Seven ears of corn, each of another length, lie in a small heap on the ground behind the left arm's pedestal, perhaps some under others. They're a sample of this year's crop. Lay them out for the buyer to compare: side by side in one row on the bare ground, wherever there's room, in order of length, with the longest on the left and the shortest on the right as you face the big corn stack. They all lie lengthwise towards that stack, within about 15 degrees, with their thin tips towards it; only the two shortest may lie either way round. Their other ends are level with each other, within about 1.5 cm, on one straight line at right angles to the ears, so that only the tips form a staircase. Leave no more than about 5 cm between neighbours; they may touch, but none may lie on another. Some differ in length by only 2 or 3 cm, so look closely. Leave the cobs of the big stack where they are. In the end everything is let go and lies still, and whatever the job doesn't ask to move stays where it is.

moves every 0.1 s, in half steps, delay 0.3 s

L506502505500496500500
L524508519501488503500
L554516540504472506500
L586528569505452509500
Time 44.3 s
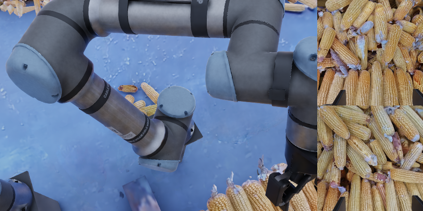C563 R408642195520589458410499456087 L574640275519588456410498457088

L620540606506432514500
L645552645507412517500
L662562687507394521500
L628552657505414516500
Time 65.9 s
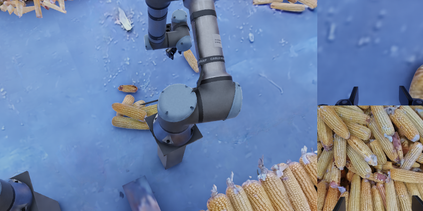C563 R408642195520589458410499456087 L527831500500600501576499565058

L319514397500444500500
L301512366500434500500
L295512341500428500500
L338508367500442500500
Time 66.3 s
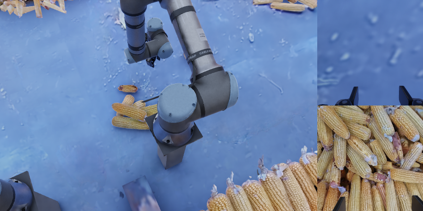C563 R408642195520589458410499456087 L497834488500600500555500583058

L344506354500440500500
L370504362500446500500
L397502383500456500500
L429502414500468500500
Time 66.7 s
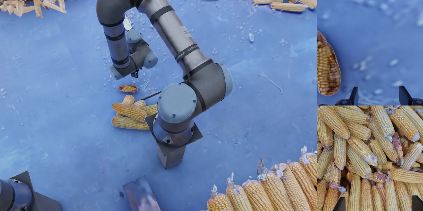C563 R408642195520589458410499456087 L474835472500600501531499595058

L458500446498480499500
L479500470498490499500
L490500484
L495500491
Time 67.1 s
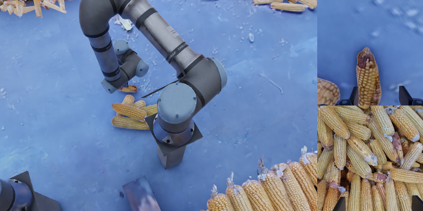C563 R408642195520589458410499456087 L460836457500600501512499599058

L498500495
hold
hold
hold
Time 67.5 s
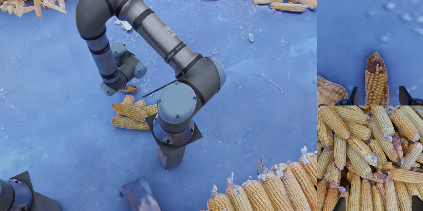C563 R408642195520589458410499456087 L459836456500600500510500600058

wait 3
L510504503502496501500
L521508503502492501500
L523520503502492501500
L526530502500492500500
L520538501
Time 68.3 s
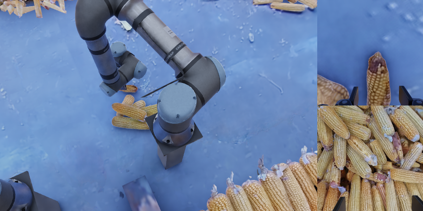C563 R408642195520589458410499456087 L459836455500600500509500600058

L513542502
L508544502
L504544500
L503544499
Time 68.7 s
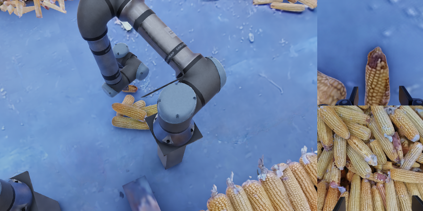C563 R408642195520589458410499456087 L461838456500600500506500600058

L503544499
L502542501
L502538501
L502532501
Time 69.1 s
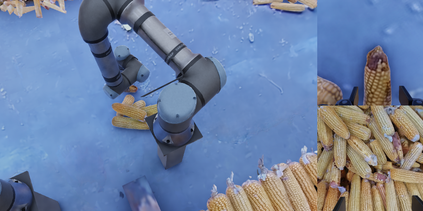C563 R408642195520589458410499456087 L462843456500600500505500600058

L502528501
L503520499
L501512498
L501506498500500500460
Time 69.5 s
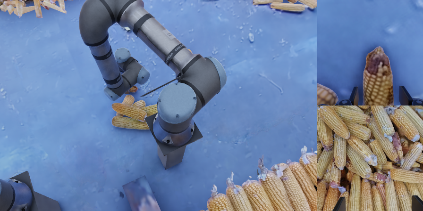C563 R408642195520589458410499456087 L462847456500600500505500600058

L500500500500500500460
L500498500500500500460
L500496500
L500480500500500500460
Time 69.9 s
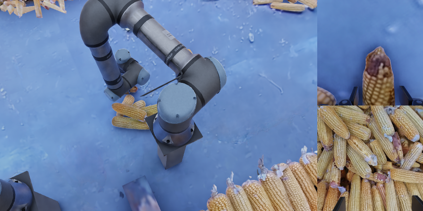C563 R408642195520589458410499456087 L462849456500600500505500600058

L501464503500500500460
L502432501501500498460
L502404501501500498460
L522386520500516500490
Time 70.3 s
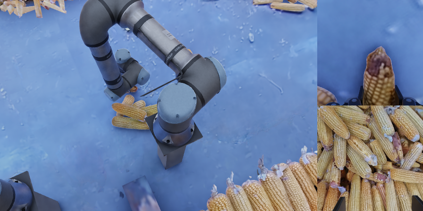C563 R408642195520589458410499456087 L462848456500600500505500600040

L540376537500532500490
L538404536500530500490
L532434529500524500490
L521464517500516500490
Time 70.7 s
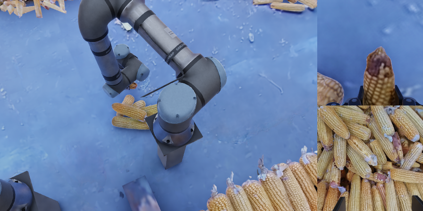C563 R408642195520589458410499456087 L463838456500600500507500600040

L511482510500508500490
L504492504
L504496502
hold
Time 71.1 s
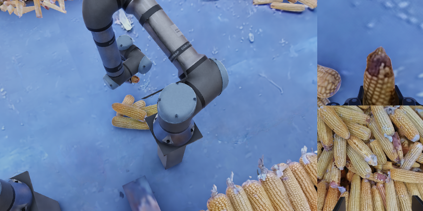C563 R408642195520589458410499456087 L466829460500600500518500598040

hold
hold
hold
hold
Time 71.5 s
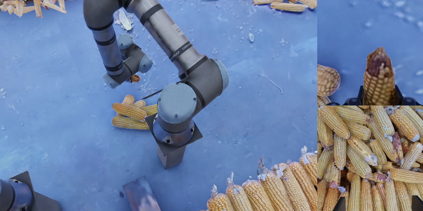C563 R408642195520589458410499456087 L467828461500600500520500598040

L516506517500512500490
L562518560500542500490
L633532615500584500490
L712546658500624500490
L690540636500608500490
L732544639500622500490
L675532597500590500490
L694532591500594500490
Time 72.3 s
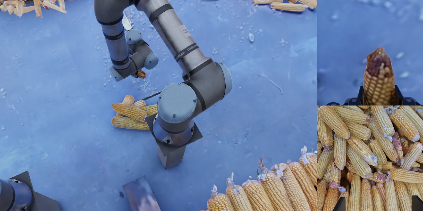C563 R408642195520589458410499456087 L480831472500600500546500589040

L670528571500580500490
L629522550500560500490
L585514531500540500490
L548510515498522499490
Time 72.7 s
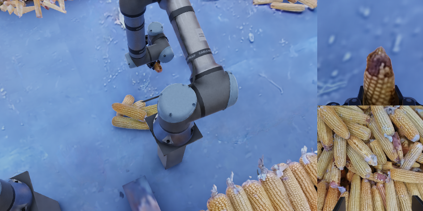C563 R408642195520589458410499456087 L504835486500600500579500561040

L523506507498510499490
L512504504
L506504501
hold
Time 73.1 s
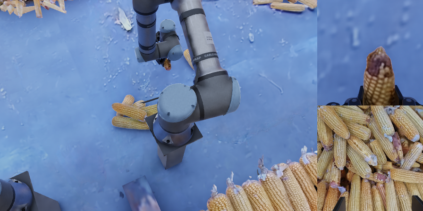C563 R408642195520589458410499456087 L516837491500600500590500544040

hold
hold
hold
hold
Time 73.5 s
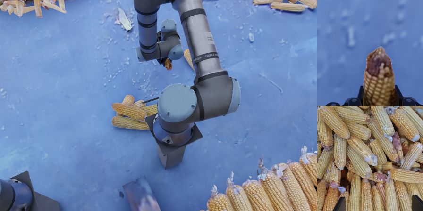C563 R408642195520589458410499456087 L517837491500600500590500543040

hold
L498508499
L498516499
L497524501
L497530501
L497534501
L497534501
L497536501
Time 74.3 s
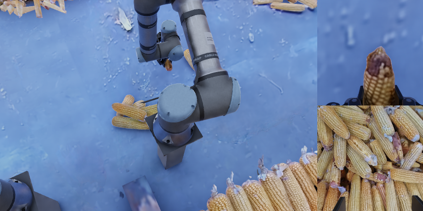C563 R408642195520589458410499456087 L517839491501600500590500543040

L499536502
L499534502
L499532502
L499526502
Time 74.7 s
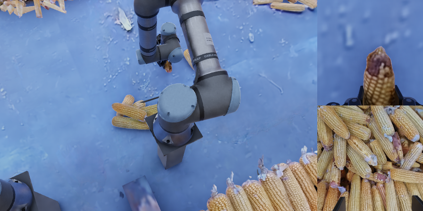C563 R408642195520589458410499456087 L517843491501600500590500543040

L499520502
L499514502502500501514
L499510502502500501514
L500486500500500500514
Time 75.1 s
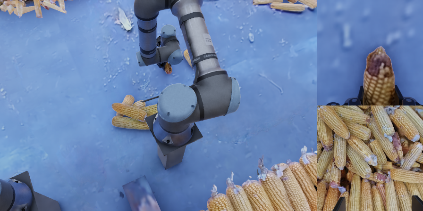C563 R408642195520589458410499456087 L517847491501600500590500543040

L500462500500500500514
L500436500500500500514
L499412502
L478396485500484500517
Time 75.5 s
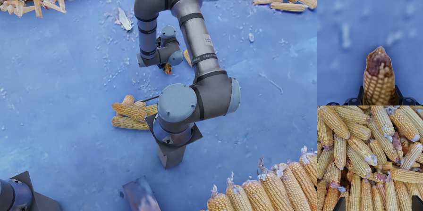C563 R408642195520589458410499456087 L517848491501600500590500543055

L459386466500468500517
L459408466500430500517
L467436472500396500517
L478462485500370500506
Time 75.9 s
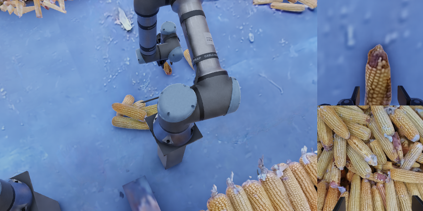C563 R408642195520589458410499456087 L517839490501600500590500545054

L488480492500352500500
L495488497500344500500
L497492501500338500500
L497494501500336500500
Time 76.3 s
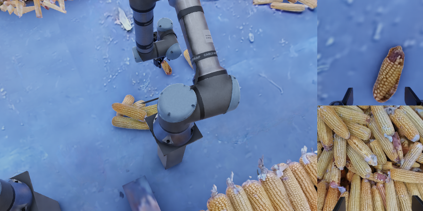C563 R408642195520589458410499456087 L512831487501600500567500574071

L499496502499336502500
L499496502499376502500
L499496502501414503500
L499496502502452501500
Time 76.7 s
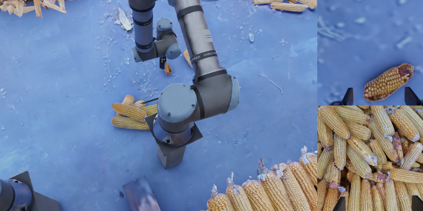C563 R408642195520589458410499456087 L512830486501600500498500600071

L499496502502476501500
L499496502502490501500
hold
hold
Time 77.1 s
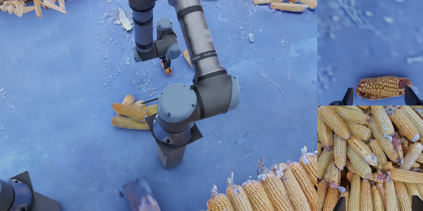C563 R408642195520589458410499456087 L512830486500600500465500594071

hold
hold
hold
hold
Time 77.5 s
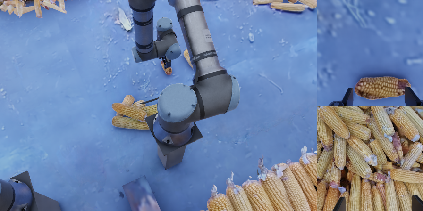C563 R408642195520589458410499456087 L512829486500600501461499592071

hold
hold
L498502499498498499500
L492502494498492499500
L481504484497482501500
